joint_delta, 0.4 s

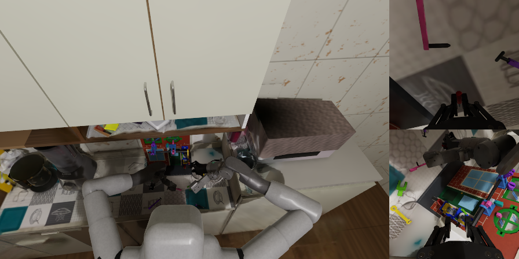R joints 97 58 -93 -116 5 0 44, 430 -41 287, 37 62 -70, 38 58 72, 24. L joints -87 31 117 -84 -7 42 -64, 450 205 13, 7 23 -97, -96 26 -1, 9. Camera -78 -32 1231, 63 -2 -77, -1 -100 2

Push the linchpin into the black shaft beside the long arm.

R539385512503562721582499 L460547489445493487490491
